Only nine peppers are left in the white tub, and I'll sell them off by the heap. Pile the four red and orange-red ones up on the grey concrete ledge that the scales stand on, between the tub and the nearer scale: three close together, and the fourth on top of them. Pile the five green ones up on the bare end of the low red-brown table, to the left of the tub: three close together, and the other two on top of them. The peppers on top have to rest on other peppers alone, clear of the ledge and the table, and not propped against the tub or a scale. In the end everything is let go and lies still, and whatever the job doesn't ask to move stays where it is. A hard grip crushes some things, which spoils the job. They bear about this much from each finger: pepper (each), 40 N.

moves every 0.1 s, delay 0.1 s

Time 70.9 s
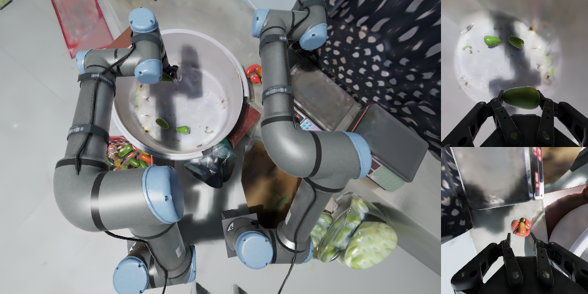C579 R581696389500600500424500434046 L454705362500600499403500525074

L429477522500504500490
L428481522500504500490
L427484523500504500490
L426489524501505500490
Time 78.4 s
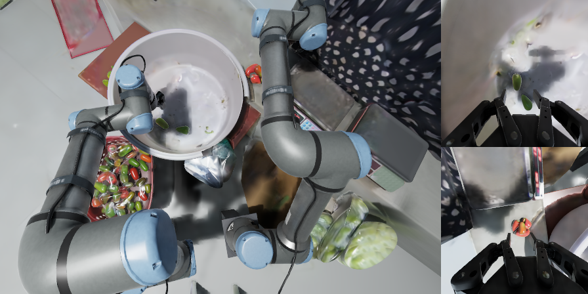C579 R581696389500600500424500434046 L447721325500600501566499575064

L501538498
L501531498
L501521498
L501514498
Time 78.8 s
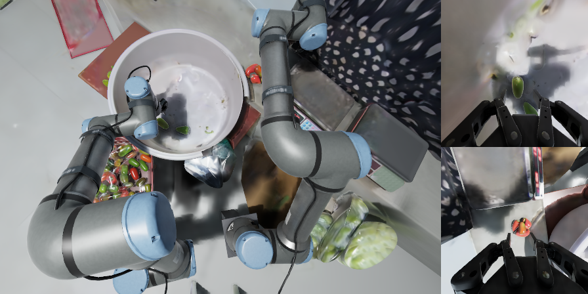C579 R581696389500600500424500434046 L448734325500600500567499574064

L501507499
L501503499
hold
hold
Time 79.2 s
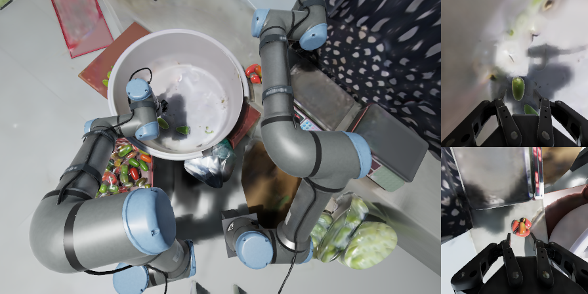C579 R581696389500600500424500434046 L448736325500600500567500574064

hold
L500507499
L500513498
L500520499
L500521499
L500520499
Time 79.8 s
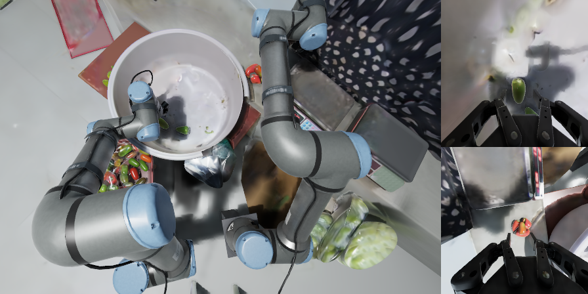C579 R581696389500600500424500434046 L448741325500600500567500574064

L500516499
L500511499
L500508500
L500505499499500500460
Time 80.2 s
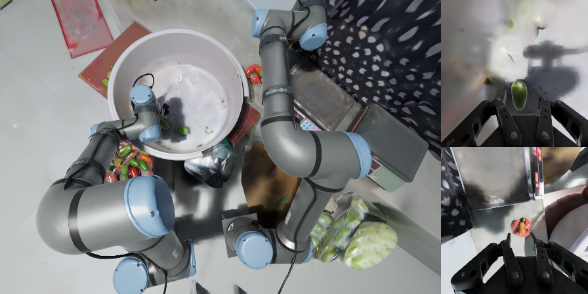C579 R581696389500600500424500434046 L448746324500600500567500574064

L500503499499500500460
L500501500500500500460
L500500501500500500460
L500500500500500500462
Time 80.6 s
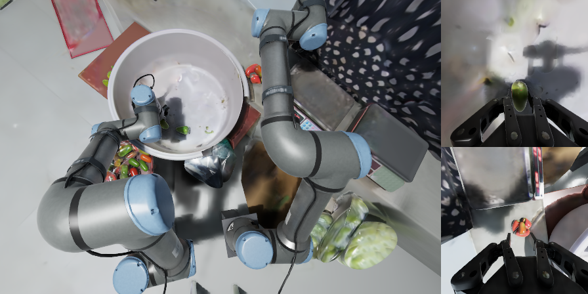C579 R581696389500600500424500434046 L448747324500600500567500574038

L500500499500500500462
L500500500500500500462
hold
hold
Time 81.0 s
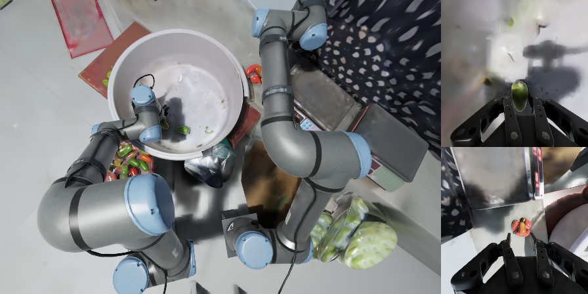C579 R581696389500600500424500434046 L448747324500600500567500574038

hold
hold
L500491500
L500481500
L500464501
